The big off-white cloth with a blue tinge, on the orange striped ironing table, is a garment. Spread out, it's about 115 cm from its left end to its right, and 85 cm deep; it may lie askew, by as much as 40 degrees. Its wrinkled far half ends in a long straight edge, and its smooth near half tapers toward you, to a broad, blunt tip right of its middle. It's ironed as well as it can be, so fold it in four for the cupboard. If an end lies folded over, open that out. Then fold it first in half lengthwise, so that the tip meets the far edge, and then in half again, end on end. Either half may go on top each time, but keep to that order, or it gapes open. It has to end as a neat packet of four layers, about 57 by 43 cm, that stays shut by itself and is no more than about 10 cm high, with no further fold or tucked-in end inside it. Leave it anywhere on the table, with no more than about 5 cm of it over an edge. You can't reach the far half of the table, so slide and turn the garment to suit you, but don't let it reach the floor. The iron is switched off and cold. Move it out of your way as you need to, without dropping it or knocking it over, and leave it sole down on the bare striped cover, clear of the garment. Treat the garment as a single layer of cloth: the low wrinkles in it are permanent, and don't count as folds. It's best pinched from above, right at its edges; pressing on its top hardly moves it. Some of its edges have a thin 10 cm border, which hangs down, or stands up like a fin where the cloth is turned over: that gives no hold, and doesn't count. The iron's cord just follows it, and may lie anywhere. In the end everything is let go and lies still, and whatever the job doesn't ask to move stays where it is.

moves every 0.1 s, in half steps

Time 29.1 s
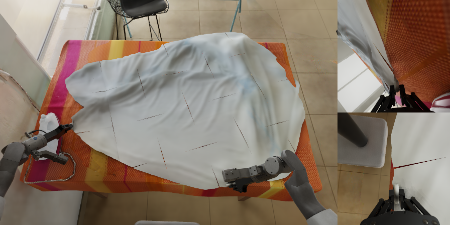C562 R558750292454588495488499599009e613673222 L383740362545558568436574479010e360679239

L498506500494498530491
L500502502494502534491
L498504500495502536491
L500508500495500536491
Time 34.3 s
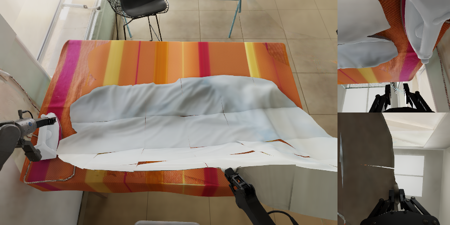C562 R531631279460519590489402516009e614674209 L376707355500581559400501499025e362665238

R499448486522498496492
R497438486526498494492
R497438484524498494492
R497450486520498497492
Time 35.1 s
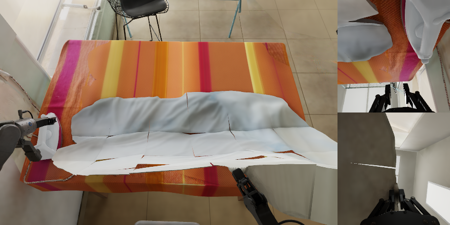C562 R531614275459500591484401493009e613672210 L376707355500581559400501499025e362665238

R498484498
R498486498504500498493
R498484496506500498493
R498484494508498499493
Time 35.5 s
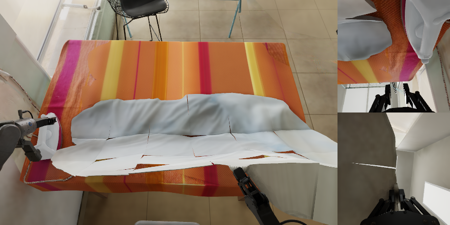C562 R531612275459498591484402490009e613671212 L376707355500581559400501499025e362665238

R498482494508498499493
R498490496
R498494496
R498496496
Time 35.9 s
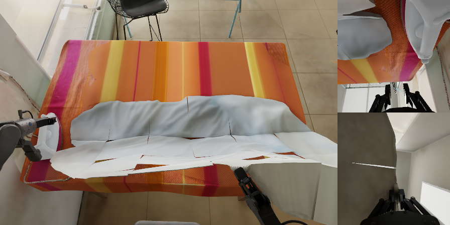C562 R531611274459496591484402488009e613671211 L376707355500581559400501499025e362665238

R498496496
R498496498
R498496498
hold
hold
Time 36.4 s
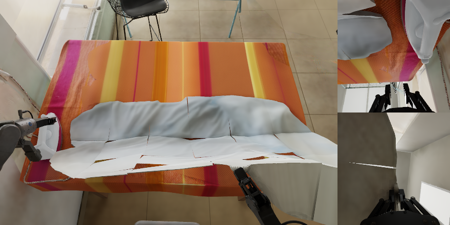C562 R531610274459495591483402487009e613671212 L376707355500581559400501499025e362665238

hold
hold
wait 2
R499468490508500499493
R499436482516500497493
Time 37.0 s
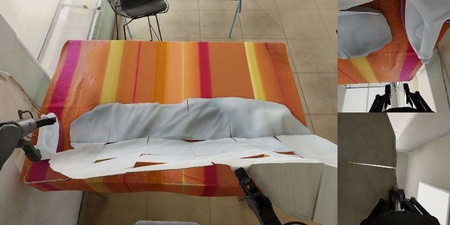C562 R531606273458492591483403484009e613670212 L376707355500581559400501499025e362665238

R500480502502498500493
R500540526484496501493
R502588534468494502493
R502610528462494503493
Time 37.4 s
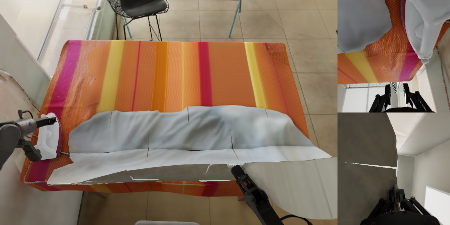C562 R530615276455503589484401495009e613671212 L376707355500581559400501499025e362665238

R504610532462496503493
R503606538462498501493
R504602564460502501493
R504596586460506499493
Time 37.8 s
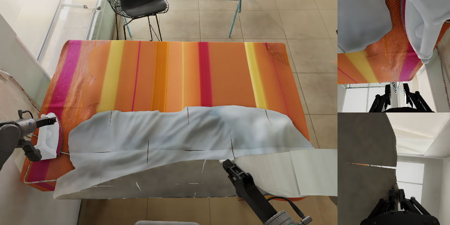C562 R531635286455525585484403520009e613674211 L376707355500581559400501499025e362665238

R501588600460506499493
R499582604462504499493
R502572612464504498493
R502562618464502498493e482468589
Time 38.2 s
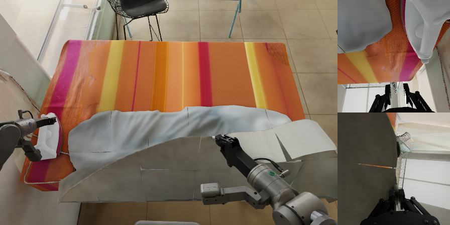C562 R531649308458547578484412544009e612667222 L376707355500581559400501499025e362665238

R500558618466500500493e477476596
R498562616468500502493
R502566614472500500493
R502568614474498500493
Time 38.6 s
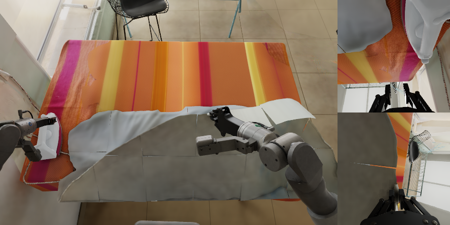C562 R531660332457561567484422561009e606663239 L376707355500581559400501499025e362665238

R502572612478498502493
R503578608482500503493
R505588600486500503493
R505594596488498503493
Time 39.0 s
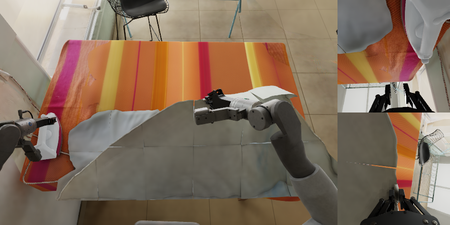C562 R531675354455566560484428568009e599663252 L376707355500581559400501499025e362665238

R504600590488498503493
R504606586490498503493
R503612576490498503493
R505618570490500503493
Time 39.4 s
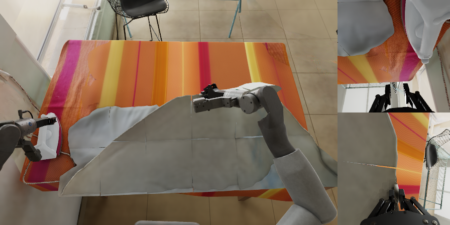C562 R531694371451568555484431571009e591669263 L376707355500581559400501499025e362665238

R504622562492500505493
R504626554492500505493
R505630546490500503493
R505632542490500503493
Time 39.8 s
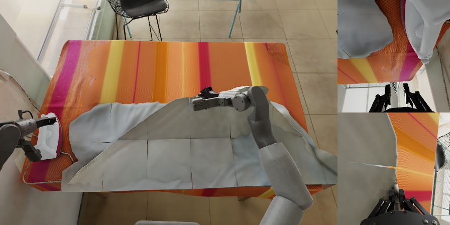C562 R531718383448568552485433573009e583677271 L376707355500581559400501499025e362665238

R506636532492500505493
R508642524492500505493
R509592509494502500493e467546514
R506540498496502498493e490524503
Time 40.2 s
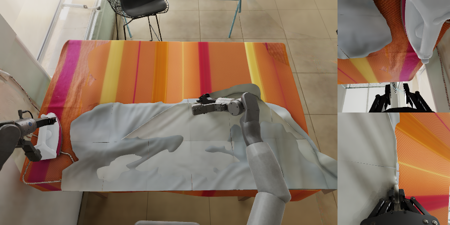C562 R531737388447568550487435574009e575686275 L376707355500581559400501499025e362665238

R502506496
R502506496
R502508496
R502508496
R502506496
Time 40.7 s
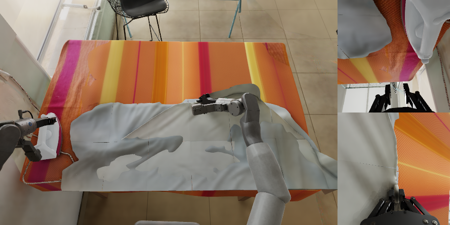C562 R531738388447568550487435574009e575687275 L376707355500581559400501499025e362665238

R502506496
R502504498
hold
hold
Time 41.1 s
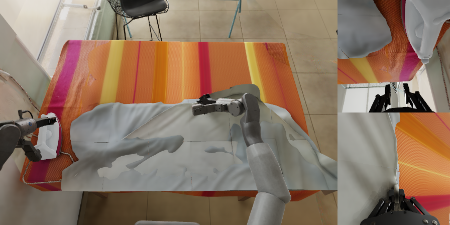C562 R531738387446568550487435575009e575687275 L376707355500581559400501499025e362665238

hold
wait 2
R500502500498500498518 L500510502
R500502500500500498518 L500522502498500500500
R501464486496514504513 L500530498
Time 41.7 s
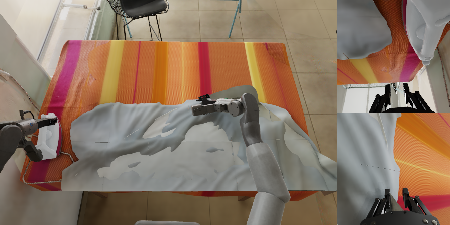C562 R532738386448570550488437576024e576687274 L376709355501581559400501499025e362665238

R502432470491526511500 L500530498496498500500
R537426461493524511500 L500530500
R569440459495522510500 L500530500496498500500
R600454461493528511500 L502530498
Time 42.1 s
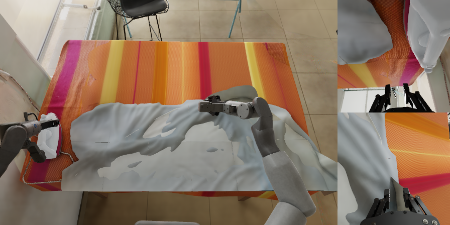C562 R542728378453570554508442581025e590684264 L376714355500582557400502498025e362666239

R604458461491530511500 L502530500496500502500
R608462460491530511500 L500530498494500502500
R610464460493528511500e544506443 L500530500
R613470458493526509500e538508445 L498528500496498500500
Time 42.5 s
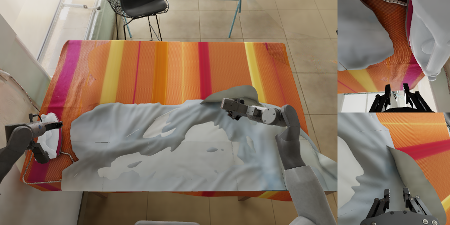C562 R565721370460571558529450581025e601683252 L377720355500584555400501498025e362666240

R611480458491526511500 L498530498
R613486458491526509500 L498528500496498500500
R615488456493526509500 L498530500
R615494456493526509500 L498530500496498500500
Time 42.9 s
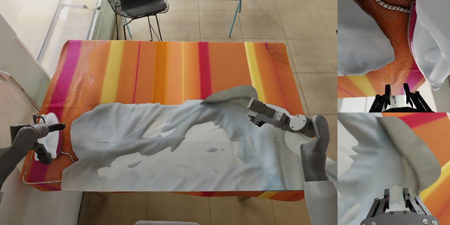C562 R588719361467573560547457577025e607682242 L378725356499585553400501497025e363666241

R615500454493526509500 L496530498
R615508454491526511500 L498530500496498500500
R615514452491526511500 L498530500
R613520452491528509500 L498528500496500500500
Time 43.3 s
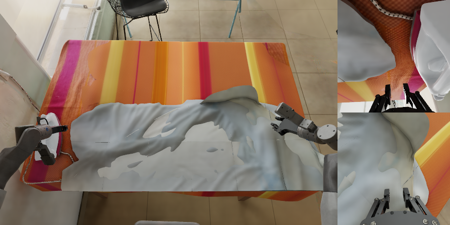C562 R612722351473575561563466570025e610682234 L378731356499586551400501497025e363667243

R613524450491528509500 L498530498
R609530450491528509500 L498528500496498500500
R609534448491528509500 L498530498
R607538449491526511500 L498528500496498502500
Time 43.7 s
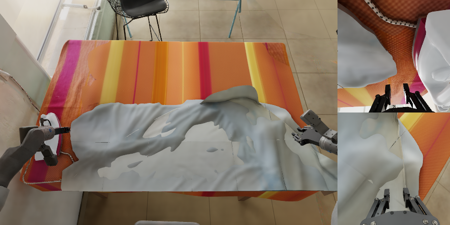C562 R634728340480577560578475558025e611682230 L378736356499587550400501496025e364667244

R609540448491526511500e498514504 L496530498
R607542449491528509500 L498530500496500500500e503514510
R601542453493528511500 L498530500
R558524472494516506500 L498518500
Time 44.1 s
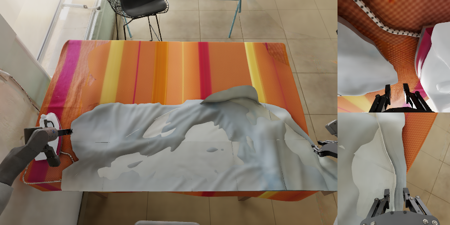C562 R655737330486580558588484544025e610684233 L379741356499588548400500496025e364669246

R516504497 L496506498
R497496508 L496500500
R498496504 L496500500
R498496502 L496500500
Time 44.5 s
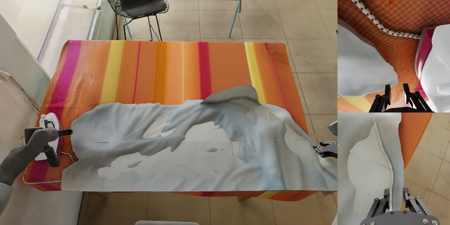C562 R656737330486581558589484543025e610684234 L379741356499588548400500496025e364669246

R498496502 L496500500
L496502500
hold
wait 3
R500502500 L500504504498498502500
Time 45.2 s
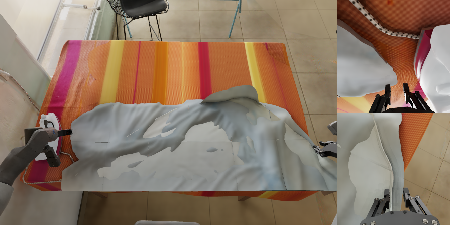C562 R656737330486580558589484543025e610684234 L378742356498588548400500495025e364669246

R498506500 L503506508498498504500
R498508500 L505508510498500504500
R500510498 L503512508498500504500
R500510498 L503512508498500506500
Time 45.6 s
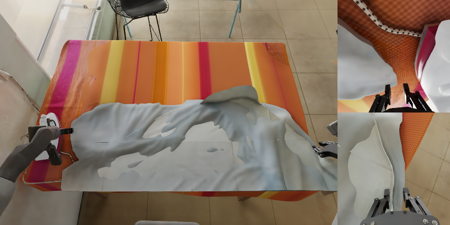C562 R656738330486580558589485543025e610684234 L378743358495588547400497495025e366668249

R500506498 L504508506
R498506500 L504508506
R498508500 L503510508498500504500
R498508498 L505510508
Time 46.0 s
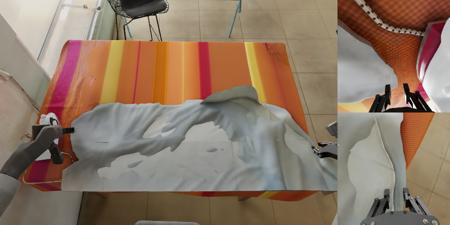C562 R655740330486580558589485543025e610684233 L379745359492588546400494495025e367668251

R500508498 L507510508498500504500
R500508500 L503510508498500506500
R498506500 L502508506
R498508500502500500500 L502508502
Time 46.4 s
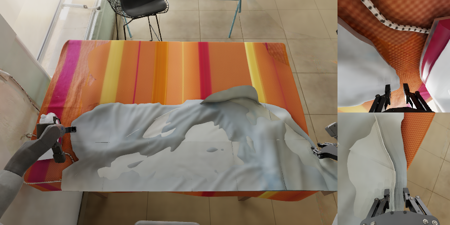C562 R655741329486580558589484543025e610685233 L379746361490588546400492495025e368668254

R498512500 L500510500
R498516498 L502512500
R498510498 L502514500
L502514500
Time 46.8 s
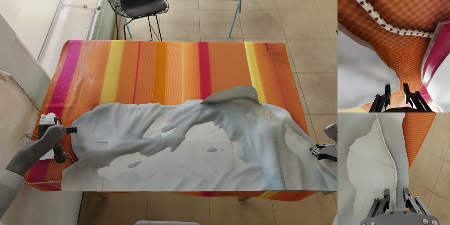C562 R655743329486580558589484543025e611685232 L379748361490588546401491495025e369668254

L500510498e498512500
L500510498e498512500
L502514498
L500500500
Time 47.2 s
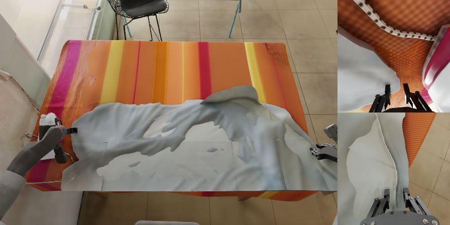C562 R655743329486580558589484543025e611685232 L379749361490588546401491495025e368670254

L500500500
hold
hold
L502504500500500500485
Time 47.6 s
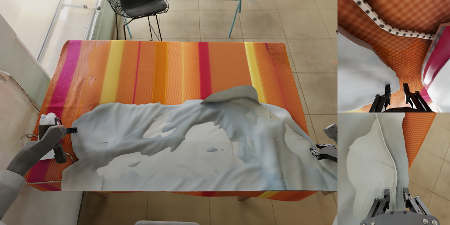C562 R655743329486580558589484543025e611685232 L379749361490588546401491495022e368670254

L502504498500500500485
L502504498500500500480
L502502498500500500488
L502502500500500500491
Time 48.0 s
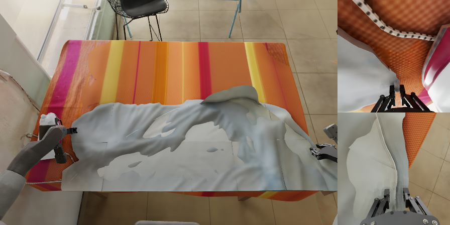C562 R655743329486580558589484543025e611686232 L379750361490588546401491495009e368670254

L502500500500500500491
L500500500500500500491
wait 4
R500506500
R500510500
R500514500
R498516500
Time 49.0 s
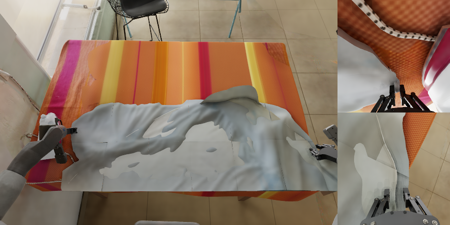C562 R655745329486580559589484543025e611686232 L379750361490588546401491495009e368670254

R498516500
R498512500
R498514500
R498516500
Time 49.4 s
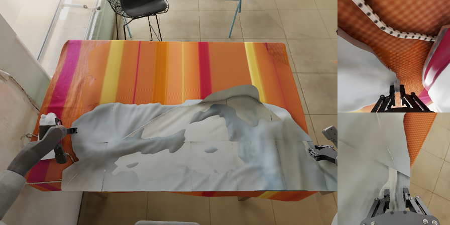C562 R655746329486580559589484543025e610687232 L379750361490588546401491495009e368670254

R500500500
R500500500
hold
hold
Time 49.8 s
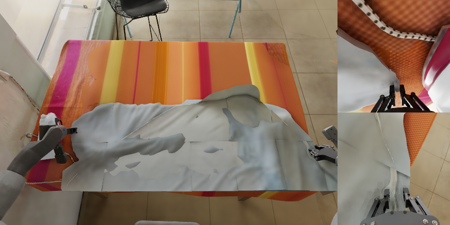C562 R655746329486580559589484543025e610687232 L379750361490588546401491495009e368670254

R498504500500500500485
R498506500500500500485
R500504498500500500481
R502502498500500500488
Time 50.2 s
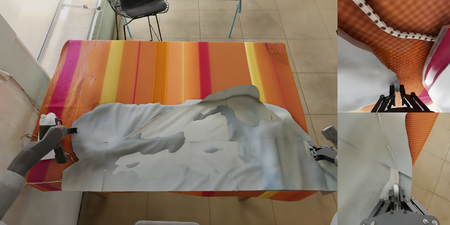C562 R655747329485579559589484543009e610687232 L379750361490588546401491495009e368670254

R504502498500500500492
R504502498500500500492
R502500500500502500492
hold
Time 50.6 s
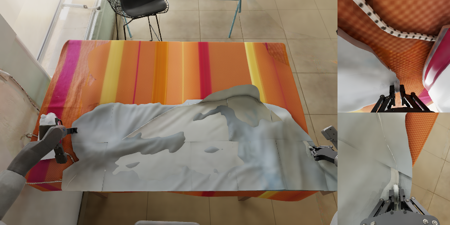C562 R655747329486580559589484543009e610687232 L379750361490588546401491495009e368670254

hold
hold
hold
R502498500 L504446504502500496491
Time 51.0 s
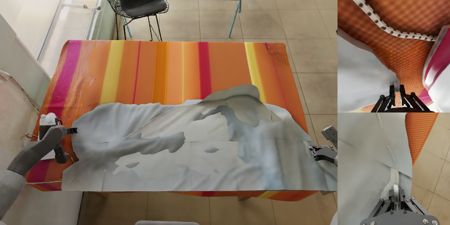C562 R655747329486579559589484543009e610687232 L379748361490588546400491495009e368669254

R504496500500504498492 L509390507503500490491
R502496500500506498492 L515360515509500489491
R498498498500504500492 L517358515510498493491
R500500500500504500492 L521360515510498497491
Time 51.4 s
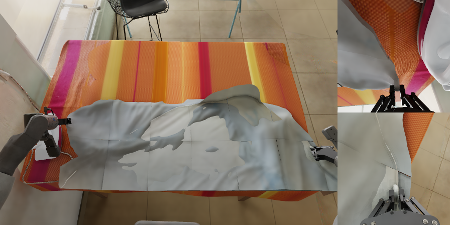C562 R655746329489580559590483540009e611686230 L383723362495588548400498495009e368663252

L525360516512496501491
R494500500500504500492 L527360514514496495491
R488500501 L527360514513496489491
R480500499500502500492 L523368514515494481491
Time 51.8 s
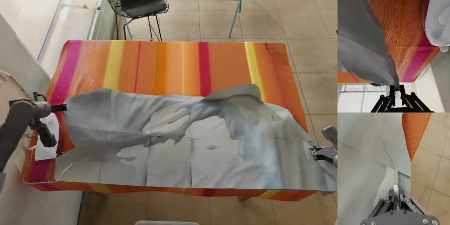C562 R655746329491579560592483537009e612686227 L390697364500584554400504492009e371655251

R474500502500502502493 L525376512514494475491
R474502502 L517400509512494469491
R478502502500500502493 L513418509512496465491
R480500501 L511430507509496463491
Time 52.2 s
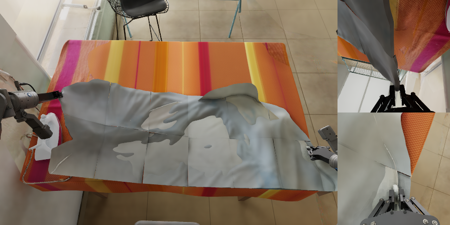C562 R651746329491579560592483535009e612685223 L396678365517578560404528491010e372652250

R480500501500502500493 L508430505509496463491
R478500502 L506440504507498463491
R474502502 L504452504505500462491
R472502502 L500462504503502462491
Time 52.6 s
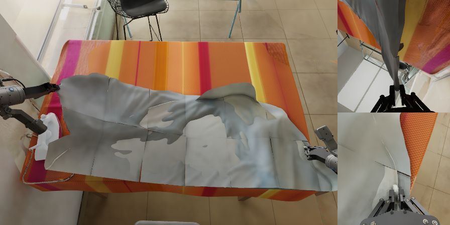C562 R648746330493579561593483534009e613683221 L398667366538568563416553493010e372652250

R472502502 L498468504501502462491
R472502502 L500470504501502462491
R470502502 L500470504502504464491
R470502502 L500470502502504464491
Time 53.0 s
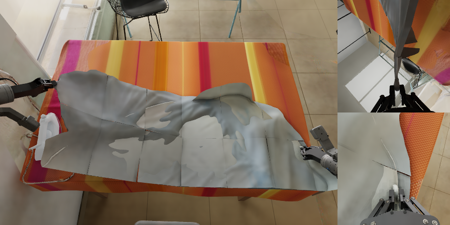C562 R644746330493579561593483534009e613682218 L400661366557555562433574496010e372654252

R470502500 L502470504501504462491
R470502500498500502493 L502470502501504462491
R470502500 L498470502501506462491
R470502502 L500468504501506462491e500560532
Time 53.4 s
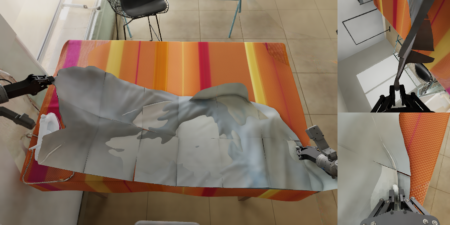C562 R640746330493579561593483533009e613681217 L401655366570538561454589497010e371661254

R470504502 L502468504501506460491e506554534
R470504500 L506466504501508458491
R472504500 L504468502501506460491
R472504500 L504468504501504462491
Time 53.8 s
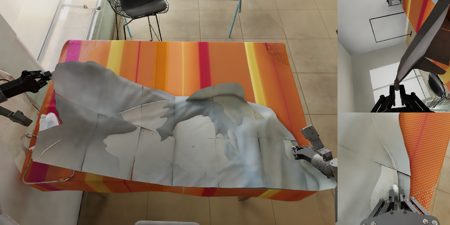C562 R635746330493579561593483533009e614681215 L402648367581516557481598500010e372669259

R470504500 L502470502501504462491
R470502500 L500470502501504462491
R472502500 L500472500499504462491
R444504502498500502493 L510454499502506468491
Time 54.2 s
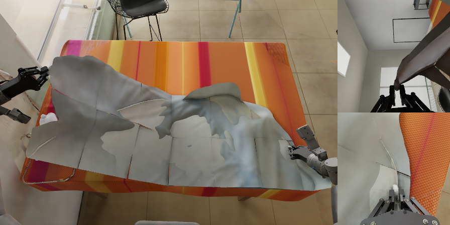C562 R630746331494579561593483532009e614680214 L403642367584494554508600500010e372672260

R418504502 L518436499504506474491
R382504502 L530412498507508479491
R366504503 L536398496507508483491e532486534
R352504502 L544396497507508487491e535482536
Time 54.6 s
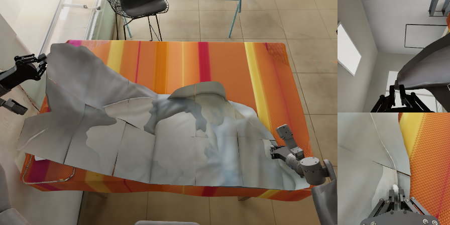C562 R609746331495580560594483531009e614679213 L410626367585482550520598502010e375670264

R352504504 L548400493509508487491
R348502507 L556424494506506500491
R346500505500494502492 L560440494505504510491
R344500503 L566454493503504514491
